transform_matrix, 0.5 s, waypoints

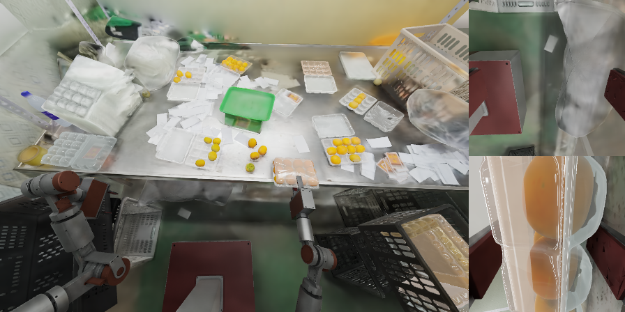R 549 -477 57, 97 -13 -21, -21 3 -98, 55. L 478 414 16, 2 -2 -100, 100 -2 2, 84. Camera 333 -175 764, 46 -1 -89, -2 -100 0
right matrix: -0.138 -0.208 0.968 0.549 -0.990 0.035 -0.134 -0.477 -0.006 -0.978 -0.211 0.057; gripper: 0.055
left matrix: 0.025 1.000 0.016 0.478 0.999 -0.025 -0.022 0.414 -0.022 0.017 -1.000 0.016; gripper: 0.084

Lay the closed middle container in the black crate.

right matrix: 0.024 0.030 0.999 0.557 -1.000 0.003 0.024 -0.382 -0.002 -1.000 0.030 0.238; gripper: 0.014
left matrix: 0.024 1.000 0.015 0.477 0.999 -0.024 -0.022 0.416 -0.021 0.016 -1.000 0.015
